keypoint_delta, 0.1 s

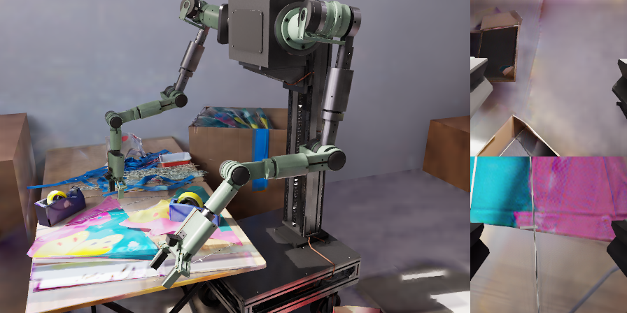R -522 811 1724, -8 100 -4, -63 -1 78, 75. L -195 661 920, -62 69 -36, -49 1 87, 75. Base. Camera 869, 0 34 94, 100 0 0

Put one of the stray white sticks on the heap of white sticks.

R517512502521500512518503509 L500500500500500500500499500 B500500500
